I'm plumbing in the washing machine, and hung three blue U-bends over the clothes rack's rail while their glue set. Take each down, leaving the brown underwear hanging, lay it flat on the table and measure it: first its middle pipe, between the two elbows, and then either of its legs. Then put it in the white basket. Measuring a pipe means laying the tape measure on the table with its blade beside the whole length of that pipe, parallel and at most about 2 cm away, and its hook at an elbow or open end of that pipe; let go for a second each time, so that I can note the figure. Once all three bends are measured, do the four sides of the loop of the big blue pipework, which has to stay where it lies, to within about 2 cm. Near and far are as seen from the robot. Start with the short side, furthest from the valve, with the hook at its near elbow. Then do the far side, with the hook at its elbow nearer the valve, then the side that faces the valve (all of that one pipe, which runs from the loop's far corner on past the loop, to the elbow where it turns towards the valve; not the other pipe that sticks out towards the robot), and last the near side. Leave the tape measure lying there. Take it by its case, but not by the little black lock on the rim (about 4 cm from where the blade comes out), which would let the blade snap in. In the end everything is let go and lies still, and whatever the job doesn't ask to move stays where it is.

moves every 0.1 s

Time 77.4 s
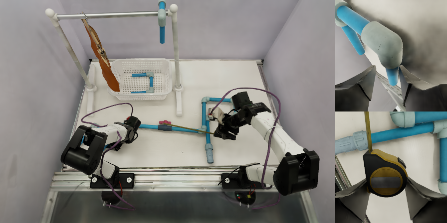C561 R565716341457590509522501597055 L419736336435571527560570462037

L510473496
L514464496500498497500
L515459497501493495500
L507470498502486492507
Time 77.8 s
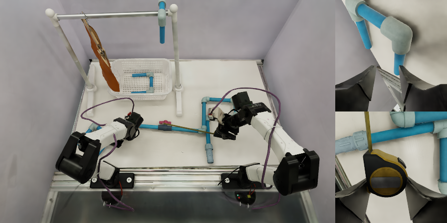C561 R565716341457590509522501597055 L422727338436571530562571467038

L499482497502481489507
L495493499503478487510
L495498502505477484505
L499500507507478482508
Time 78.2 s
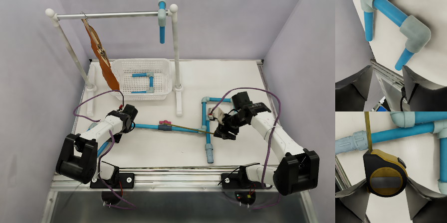C561 R565716341457590509522501597055 L419723339436574521572567486049

L501502510507478481505
L502503512507478481508
L503503513508478481505
R486502496500501500490 L503503513509479481507
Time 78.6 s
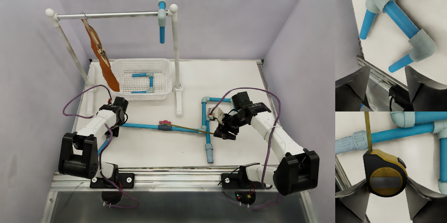C561 R565716341457590509522501597055 L417723341440579514580560506057

R473503493500503500490 L504503514510479480505
R454505489500506500490 L504502516510479480508
R441508485500508500490 L504502517510478480505
R437511484499513500490 L504502517510478480507
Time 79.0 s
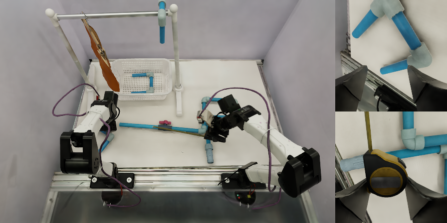C561 R551716337456590508520501598055 L414723345448585509582547532066

R436513486500516500490 L504501517511478480505
R436514489500519500490 L505501517511479480508
R435515491500520499490 L505500518512479480505
R432511494502520500490 L505500519512479480507
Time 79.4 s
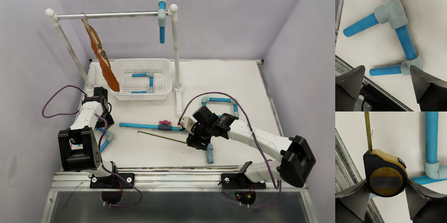C561 R532721330461592508528503596055 L412723348457590507577533554074

R427505497504519502490 L505499520512478480505
R423500499506519504490 L505498521513478480508
R423500498505518505490 L505498522513478480505
R424502497505518505490 L505498521513479481507
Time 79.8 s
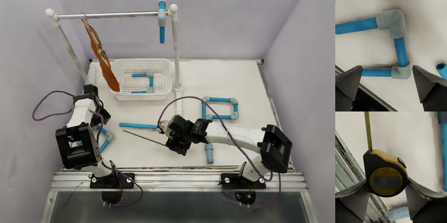C561 R510723326463592513538502592055 L410724351467594507566518573082

R425503496504517504490 L505497522513480481500
R425506500505515504490 L507497519510487485500
R425508504505514503490 L508496516508493488500
R430514514504512503490 L509496514506498491500
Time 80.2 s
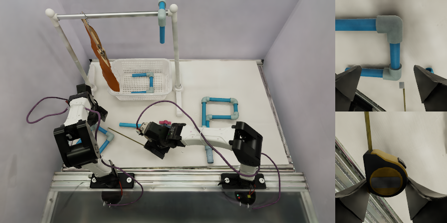C561 R487726324463591518547502588055 L409724353474596508555508583086

R435518522504510502490 L508495512506499493500
R451519525504507501490 L508495512505500493500
R463517524504505500490 L507495512505501494500
R481509518503504499490 L506496510504501495500
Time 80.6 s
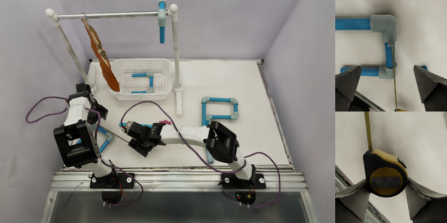C561 R470733329462591520551503586055 L410723355477597510555504583086

R491502514503504499490 L505498506503501496500
R498498510504503499490 L503500503501500497500
R500498507504503499490 L501500501
R500499507504502500490
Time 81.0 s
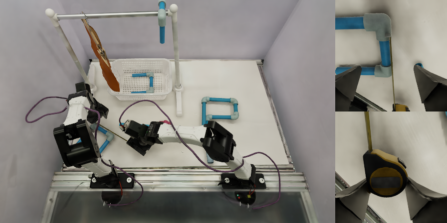C561 R469733330463591520552502586055 L412723356481597512555501583086

R500499507503502500490
R499499506503502500490
R499499505
R498499503
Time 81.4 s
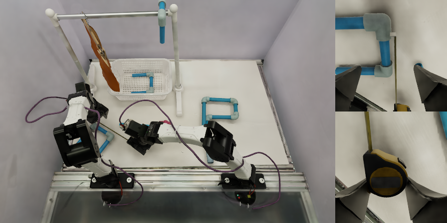C561 R470733331464590523553500585055 L412723357481597512555501583086

R499499502
R499500500
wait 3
R497506502
R494512504
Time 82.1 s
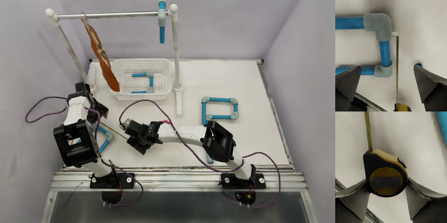C561 R469734332464590524553499584055 L412723357481597512555501583086

R494518504
R495520504
R497512503
R498506502
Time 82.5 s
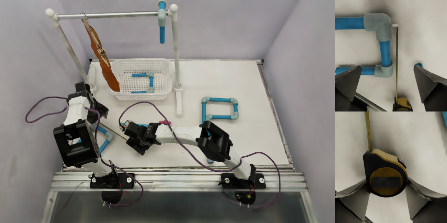C561 R468738333464590524554499584055 L411723356481597512555501583086

R500504501
R502505500
R504505500
R504506499
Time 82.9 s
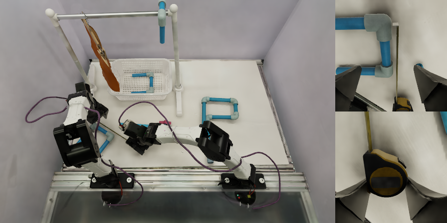C561 R467738333463590524554499584055 L411723356480597512555501583086

R505505499
R503502499
hold
R499498499
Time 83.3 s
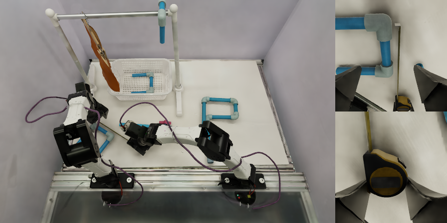C561 R468740333464590524554499584055 L411723356480597512555501583086

R499498499
R499498499
R500498499
R500498499
hold
R500498499
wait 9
R500498500500500500520
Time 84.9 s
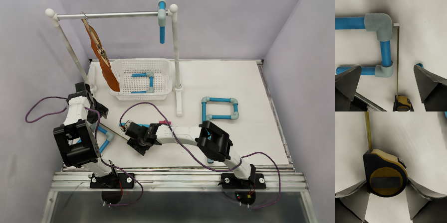C561 R468740333464590523554499584055 L411723356480597512555501583086

R500498500500500500520
R499498500500500500519
hold
hold
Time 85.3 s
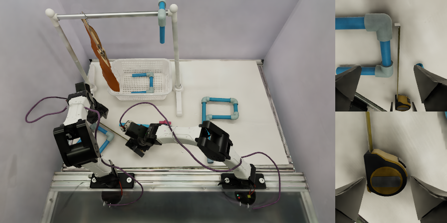C561 R468740333464590523554499584074 L411723356480597512555501583086

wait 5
R499499501
hold
hold
hold
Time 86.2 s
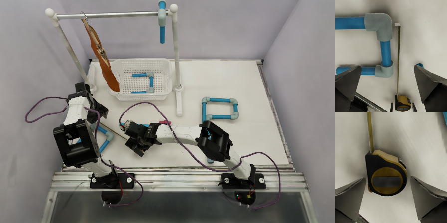C561 R468739333464590524554500584074 L411723356480597512555501583086

R501502500
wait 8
R500501500500501500460
R500501500500501500460
R500501500500501500467
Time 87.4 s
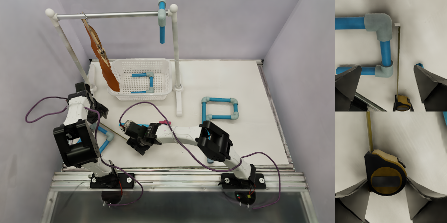C561 R468739333464590524554499584054 L411723356480597512555501583086

R500501500500501500477
R500501500500501500476
R500501500500501500476
R501493499500503500490
R503484498500505500490
R508479495500511500490 L502507498500500500486
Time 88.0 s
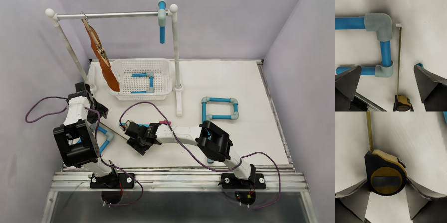C561 R469739333465591523555500583055 L411723356480597512555501583084

R511475492501517501490 L503513496500500500486
R513471492502520502490 L504521494500499500474
R513469491502522502490 L506528491500499500484
R511477492502516502490 L505536493500499500484
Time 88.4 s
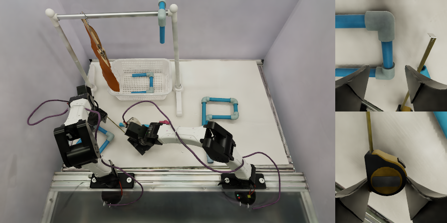C561 R471733331469590529568500574055 L412727354481598511554502584057

R510487495501511500490 L503541497501499501495
R508494498501507500490 L501537501
R507497499501504499490 L500535503
R505496500502503500490 L500526503
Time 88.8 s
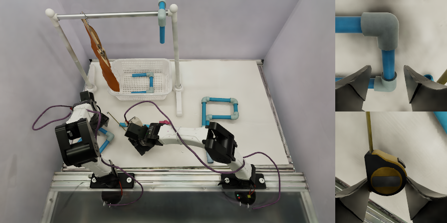C561 R472731330470591530572500569055 L412735354480597512553500585053

R505496500502502500490 L500519501
R505496500 L501514499
R502495500 L502513497
R499495500 L502513495497501500460
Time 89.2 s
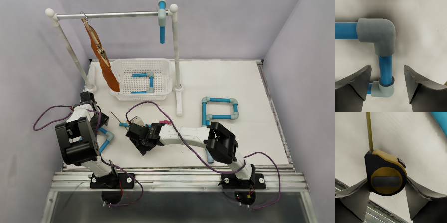C561 R474731331472590532573499568055 L412736355479597514553499585047

R498497499 L503513494497501499460
L503512494497501499460
L503509496498501499480
L503509496498501499480
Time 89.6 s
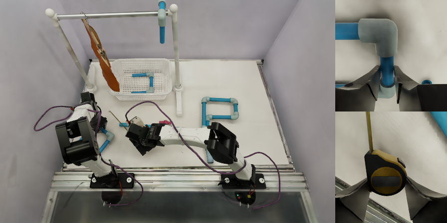C561 R473730330471590533573499568055 L412737355479597513553500585021

L503509496498501499480
L502509496
L503509496
L503509496
L503509496
L503499495498507499490
L503490494498513499490
L505489488498522499490
L508487483498530499490
L510488479499536499490
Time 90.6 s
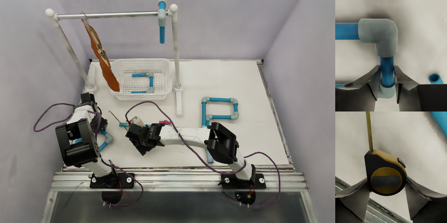C561 R473730330471590533573499568055 L413736352481597515566501575021

L510489476500540499490
L510492476500542499490
L510493476500543499490
L509493478500543499490
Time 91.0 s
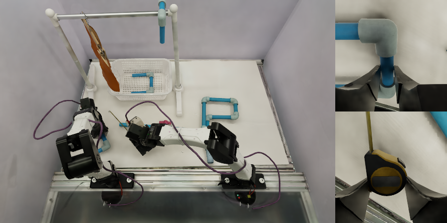C561 R473730330471590533573499568055 L415735346487597519586501551021

L509493478500543499490
L510494478500543498490
L511494477500544498490
L511495477500544498490
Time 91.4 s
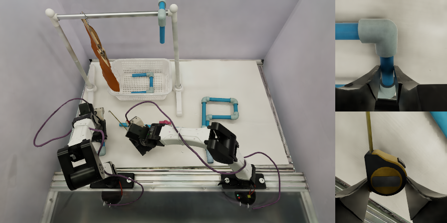C561 R473730330471590533573499568055 L416734338495597522599502512021

L512495477500544498490
L512495477500543498490
L512495478500542497490
L511501482501534497490
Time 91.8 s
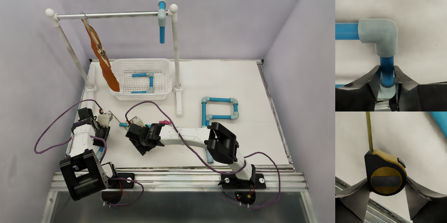C561 R473730330471590533573499568055 L417734332503597522597502477021

L510506487501526496490
L509511492501517496490
L507512497501511497490
L505507502502507497490
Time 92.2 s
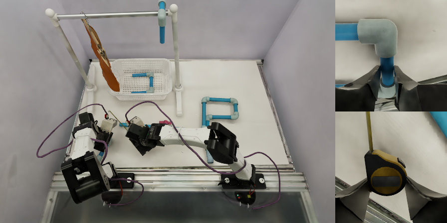C561 R473730330471590533573499568055 L419737329507598519593501463021

L504504505503505497490
L504502504503504497490
L504502504503505497490
L504502504503505497528
L505502504502504497528
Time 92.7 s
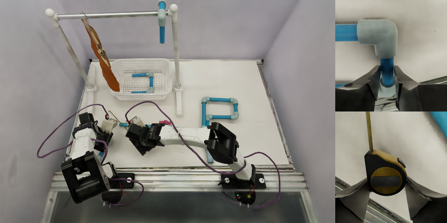C561 R473730330471590533573499568055 L419738329507598520592501461033

L505502504502504497526
L505500504502503497500
L504499502502502497500
L503499501
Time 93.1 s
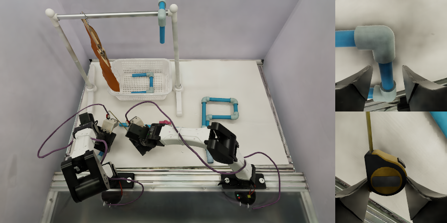C561 R473730330471590533573499568055 L419738330510597522591500458048

hold
hold
hold
L500488498
L499477498
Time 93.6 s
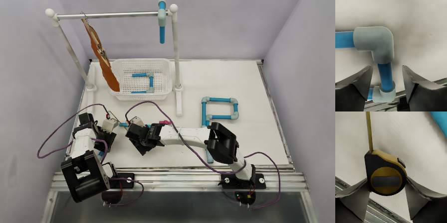C561 R473730330471590533573499568055 L420738330511597522591499458048

L496467502503499499508
L491459507508499497508
R495501505500493500490 L487464510513500495517
R490503509500486500490 L487472510516501492512
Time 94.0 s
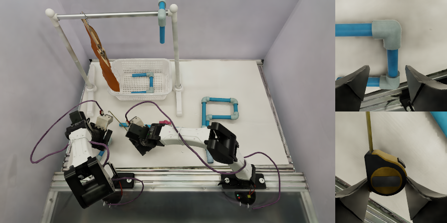C561 R473730330470590532572499570055 L416729331512594531592500462062

R484504513500478500490 L488479512518503491519
R479505517500473500490 L488480516521505491512
R478505520501472500490 L489480519521506492517
R479505519501471500490 L489480520521506492509
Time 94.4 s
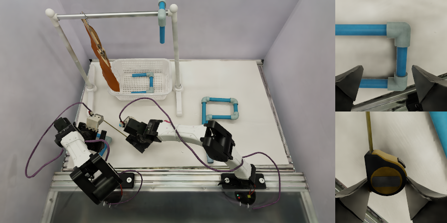C561 R468732334464590524556500583055 L412726333520587546593498463083

R485503512501478500490 L494483517516506495506
R491501506500485500490 L498486514511505497500
R497501502500491500490 L501488511507505499500
R498500502500494500490 L500489509505503500500
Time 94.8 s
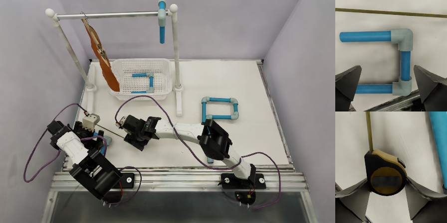C561 R466732336461590519544500590055 L411724335524581553592498461086

R498500503500496500490 L499490507504502500500
R498500504 L499491507503502500500
R498500504 L499492505
R500501503 L500495503
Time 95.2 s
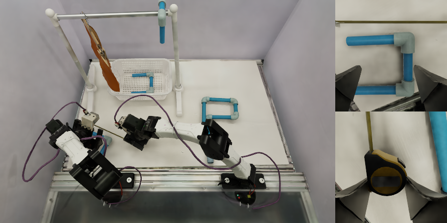C561 R465731336460590518541500591055 L410722337524580555591500460086

R501502502
R502503500 L502501499
R501502499 L502501499
hold
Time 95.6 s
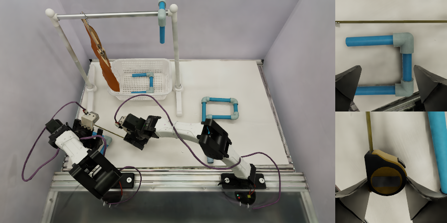C561 R465732337460590518541500591055 L410722337525580555591499459086

hold
hold
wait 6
R499505499500498500490
R497511498500495500490
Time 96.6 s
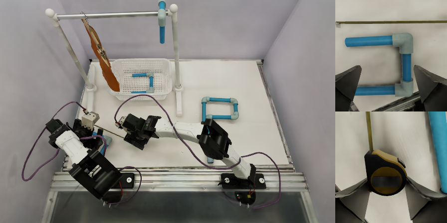C561 R465732336461590518541500591055 L410722337526580555591499459086

R498516498500495500490
R498521499500496500490
R498517499501497501490
R499514499
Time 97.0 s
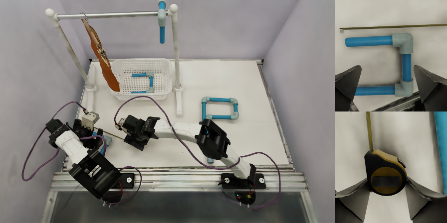C561 R465735336460590517539500592055 L410722337526580555591499459086

R500511499
R500508499
R500508499
R501508499
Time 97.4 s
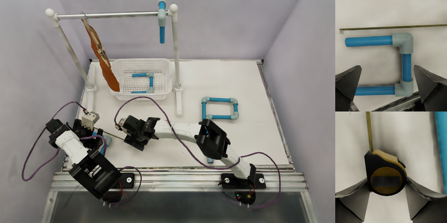C561 R464736336460590517538500593055 L410722337526580555591499459086

R501507499
R500504499
R499502499
hold
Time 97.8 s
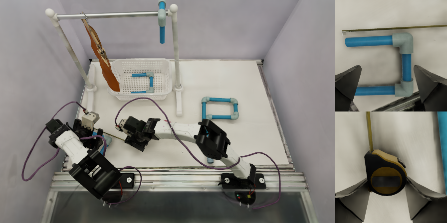C561 R465737336460590517537499593055 L410722337526580555591499459086

hold
hold
R501501499
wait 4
R501500499499500499520
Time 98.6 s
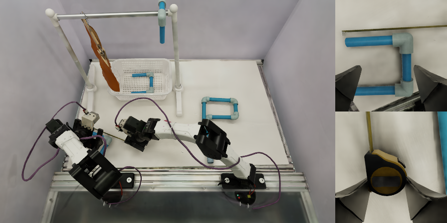C561 R464737336459590517537499593055 L410722337526580555591499459086

R501501499499500499520
R501500500499500499519
hold
hold
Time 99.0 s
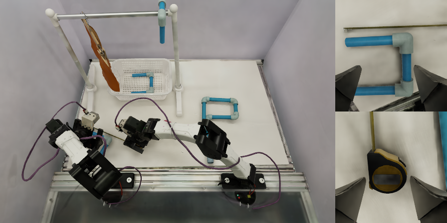C561 R464738336459590516537500593074 L410722337526580555591499459086

hold
hold
R500498501
R499497501
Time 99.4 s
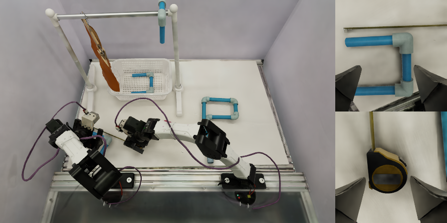C561 R465738336460590516537500593074 L410722337526580555591499459086

R500501501501501501500
R501505501501502500500
R502506501
R502506500
R501506500
R501506500
R501505500
R501506500
R502506500
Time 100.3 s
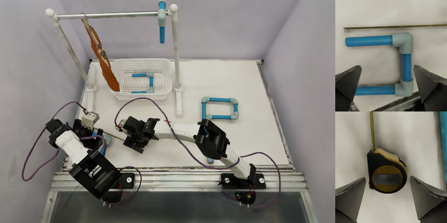C561 R465738336460590516537500593074 L410722337525580555591499459086

R502505500
R501503500
hold
hold
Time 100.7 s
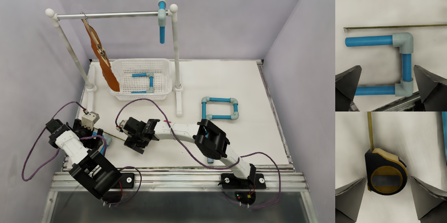C561 R465739336460590516538500593074 L410722337525580555591499459086

hold
hold
hold
R501499500499500500460
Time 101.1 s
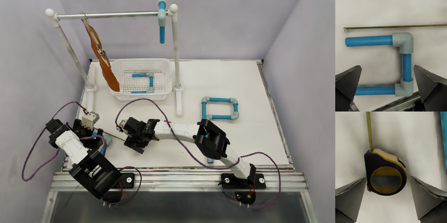C561 R465739336460590517538500592069 L410722337525580555591499459086

R501499500499500500460
R501500500499500500467
R500499499500499500476
R500500499500499500476
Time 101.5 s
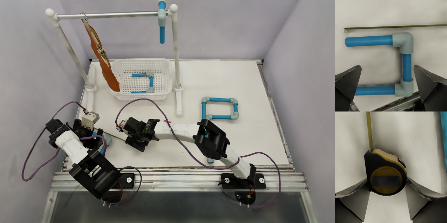C561 R465739336460590517538500592055 L410722337525580555591499459086

R500500499500499500476
L506507493500499500486
L513513486500498500486
L520520479500497500474
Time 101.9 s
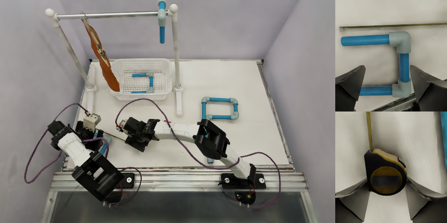C561 R465739336460590517538500592055 L413724335525579555591500459070

L522523476499497499484
R502487499 L516529482499497499484
R503474498 L510535487499497499495
R513459496 L503534493
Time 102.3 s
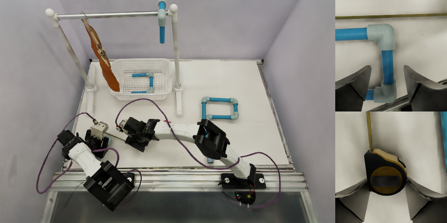C561 R465739336461590517538500592055 L419732329525580555592500460053

R522445493 L498528498
R538443496 L494516502
R548445499501498504490 L494509503
R560457505501496504490 L496504502
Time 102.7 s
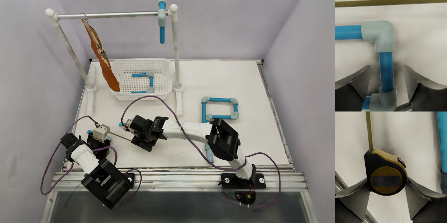C561 R478729333464592515538500593055 L419737329523579556592501460053

R565468512501496504490 L498503500
R565475515502495505490 L500503498499499498460
R562476514503494506490 L501504497498498498460
R559475512503492508490 L501503497499499498460
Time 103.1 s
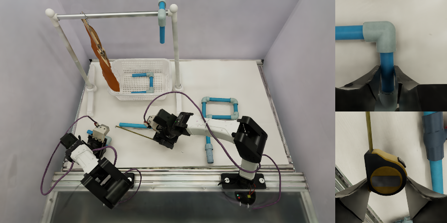C561 R503726335466593513537501593055 L418737330523579557592502461021

R556474512504491508490 L501503498499499499480
R557476512503491508490 L501502498499499499480
R559479512503491507490 L502502498499500499480
R562482509502491505490 L503488499
